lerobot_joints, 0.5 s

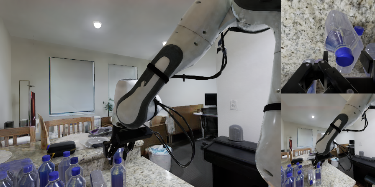R joints -8 -6 18 -145 -8 155 26, 513 76 171, 27 -4 -96, 16 99 0, 59. Camera 30 413 444, 71 -70 1, -70 -71 -2
{"j1.pos": -8.4, "j2.pos": -6.2, "j3.pos": 17.9, "j4.pos": -145.3, "j5.pos": -7.8, "j6.pos": 155.2, "j7.pos": 26.3, "grip.pos": 68}

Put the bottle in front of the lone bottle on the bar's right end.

{"j1.pos": -8.2, "j2.pos": -7.0, "j3.pos": 17.8, "j4.pos": -145.6, "j5.pos": -7.3, "j6.pos": 154.9, "j7.pos": 25.8, "grip.pos": 0}
